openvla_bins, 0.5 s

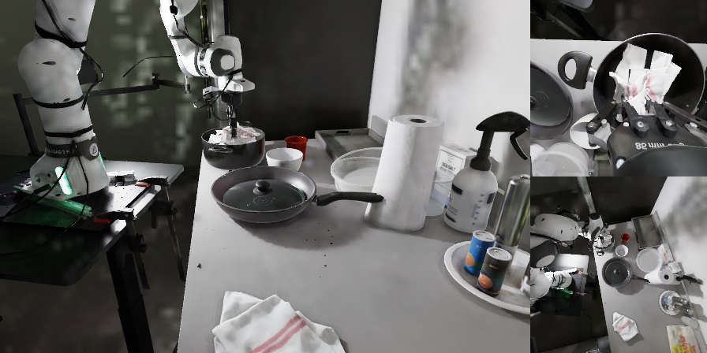R -119 -160 1305, 2 92 39, -15 -39 91, 33. Camera 503, -1 -91 -41

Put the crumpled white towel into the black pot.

128 146 135 128 128 128 0
